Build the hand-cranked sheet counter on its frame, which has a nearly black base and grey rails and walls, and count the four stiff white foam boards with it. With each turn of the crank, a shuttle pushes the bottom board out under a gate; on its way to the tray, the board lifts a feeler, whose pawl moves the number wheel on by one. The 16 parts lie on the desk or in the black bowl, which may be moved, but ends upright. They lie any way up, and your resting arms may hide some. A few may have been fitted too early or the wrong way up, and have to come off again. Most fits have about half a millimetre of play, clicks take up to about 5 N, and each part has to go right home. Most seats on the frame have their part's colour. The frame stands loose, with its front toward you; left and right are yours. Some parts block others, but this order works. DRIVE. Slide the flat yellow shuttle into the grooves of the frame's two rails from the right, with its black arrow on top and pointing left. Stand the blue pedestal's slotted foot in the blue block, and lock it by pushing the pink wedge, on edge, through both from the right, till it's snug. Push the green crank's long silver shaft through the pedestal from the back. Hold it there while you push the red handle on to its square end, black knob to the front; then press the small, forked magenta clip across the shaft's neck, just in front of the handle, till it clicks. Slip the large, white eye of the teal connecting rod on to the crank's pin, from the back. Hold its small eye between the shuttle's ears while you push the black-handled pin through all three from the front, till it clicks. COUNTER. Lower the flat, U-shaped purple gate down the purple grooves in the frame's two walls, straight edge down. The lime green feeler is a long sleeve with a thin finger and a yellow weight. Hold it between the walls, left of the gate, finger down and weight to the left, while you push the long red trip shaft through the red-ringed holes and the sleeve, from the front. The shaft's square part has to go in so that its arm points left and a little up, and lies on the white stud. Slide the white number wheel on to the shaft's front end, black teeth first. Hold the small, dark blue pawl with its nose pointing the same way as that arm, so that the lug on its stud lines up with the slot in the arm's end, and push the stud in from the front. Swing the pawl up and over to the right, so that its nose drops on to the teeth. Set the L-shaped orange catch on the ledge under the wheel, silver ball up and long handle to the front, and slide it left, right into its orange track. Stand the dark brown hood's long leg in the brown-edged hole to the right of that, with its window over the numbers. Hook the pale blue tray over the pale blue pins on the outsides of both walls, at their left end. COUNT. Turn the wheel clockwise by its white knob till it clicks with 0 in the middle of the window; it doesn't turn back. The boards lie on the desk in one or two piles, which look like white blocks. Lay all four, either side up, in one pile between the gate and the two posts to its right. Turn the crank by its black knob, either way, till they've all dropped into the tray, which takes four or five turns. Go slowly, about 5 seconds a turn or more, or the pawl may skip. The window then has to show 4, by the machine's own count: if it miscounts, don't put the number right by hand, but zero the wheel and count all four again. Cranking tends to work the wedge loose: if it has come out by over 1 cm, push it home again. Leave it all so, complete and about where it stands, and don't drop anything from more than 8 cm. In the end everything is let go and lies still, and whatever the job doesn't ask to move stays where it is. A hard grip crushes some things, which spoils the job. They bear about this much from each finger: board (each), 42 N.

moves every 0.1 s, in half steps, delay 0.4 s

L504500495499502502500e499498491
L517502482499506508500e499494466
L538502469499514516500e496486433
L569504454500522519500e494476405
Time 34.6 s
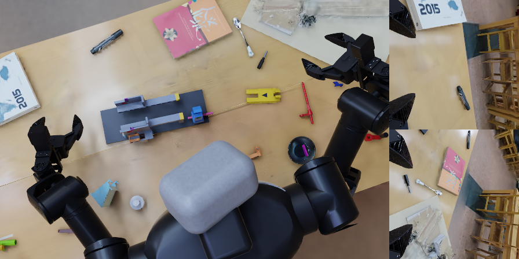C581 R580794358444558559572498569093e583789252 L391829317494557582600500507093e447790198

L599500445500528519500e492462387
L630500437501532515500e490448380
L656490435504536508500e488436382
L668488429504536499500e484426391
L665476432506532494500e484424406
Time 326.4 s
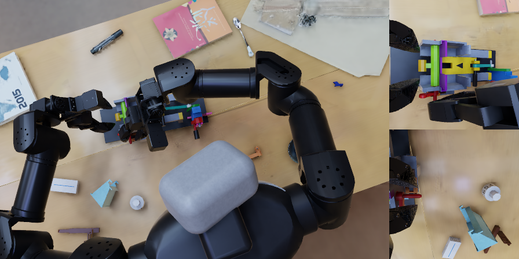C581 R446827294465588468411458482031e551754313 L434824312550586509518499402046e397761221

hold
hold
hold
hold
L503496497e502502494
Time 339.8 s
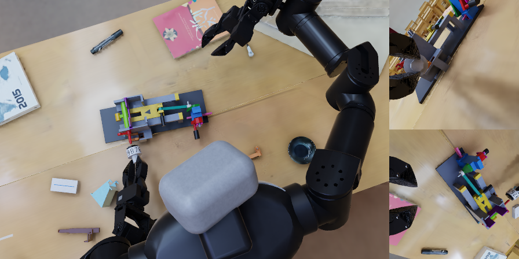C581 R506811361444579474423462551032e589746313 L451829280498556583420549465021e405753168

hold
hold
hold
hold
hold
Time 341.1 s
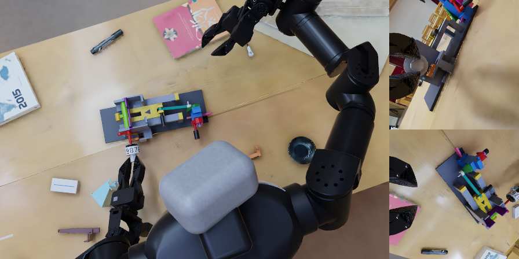C581 R506811361444579474423462551032e589746313 L449828281504546589411542483021e400751172

L499500508
L497500508
L497500508
L501500504
hold
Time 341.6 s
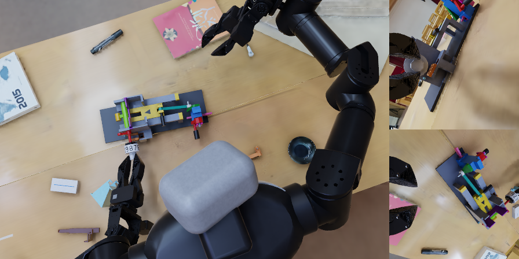C581 R506811361444579474423462551032e589746313 L449828283504546589411542483021e400752173

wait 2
L498500512
L495500520
L497498516
L498500512
L497500514
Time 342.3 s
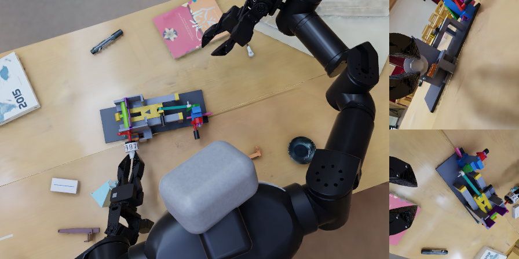C581 R506811361444579474423462551032e589746313 L449828284504546589411542482021e400752173

L497500516
L498500512
L497500508
L498500506
L498500506
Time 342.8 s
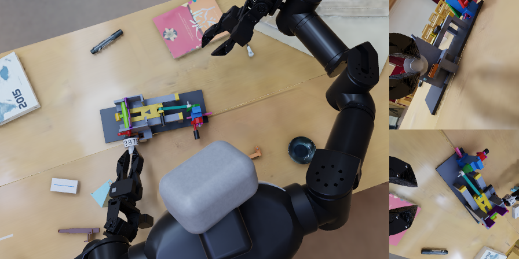C581 R506811361444579474423462551032e589746313 L448828288504546589411542482021e401753174

L498500506
L498500506
L499500504
hold
hold
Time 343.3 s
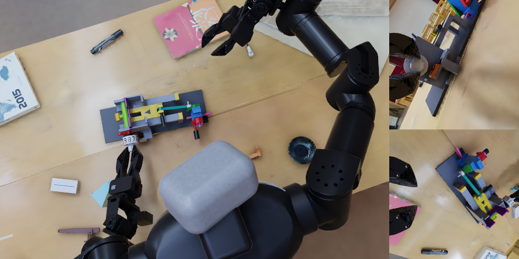C581 R506811361444579474423462551032e589746313 L447828289504546589411542482021e401754175

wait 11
L499500502500500500514
L500500500500500500513
L500496494500500500510
L501496485
L500496481
L500496481
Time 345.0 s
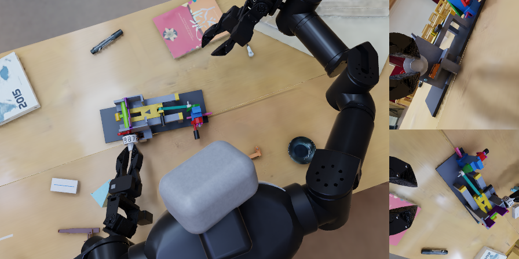C581 R506811361444579474423462551032e589746313 L447828290504546589411542482025e401754175

L502496482
L503498484
L501502490
L503504492
L502504494
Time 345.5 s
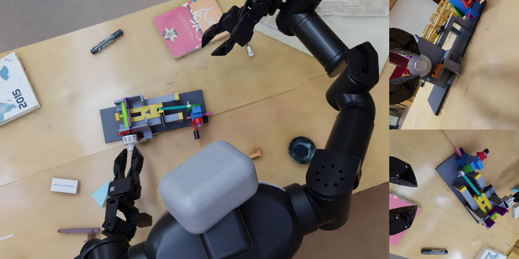C581 R506811361444579474423462551032e589746313 L447826288504545589411542482031e400752174

L502504494
L502504494
L502502494
hold
hold
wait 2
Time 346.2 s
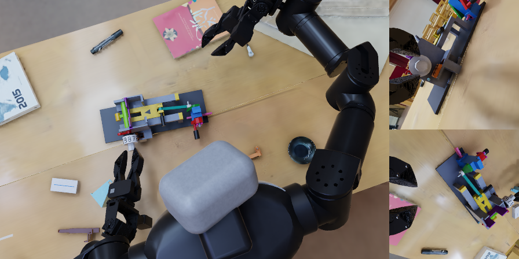C581 R506811361444579474423462551032e589746313 L447826287504546589411542482031e399751174

R513508500498504499500e508502496
R550532502492516497500e531506483
R601566501485532495500e562510466
R654594494480544489500e588506448
R701606480479552482500e604496432
R735606468479558476500e611478422
R760594456481560470500e606458418
